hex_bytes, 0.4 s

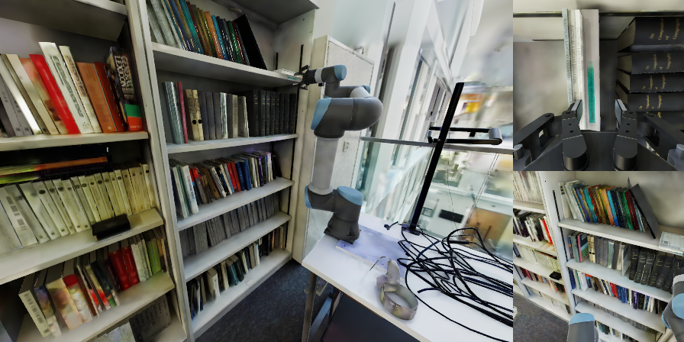R 250 -208 1249, -66 0 75, -1 100 -1, 45. Camera 589, 1 31 95, 100 -2 0

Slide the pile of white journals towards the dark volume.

7FE80583D80080080078E
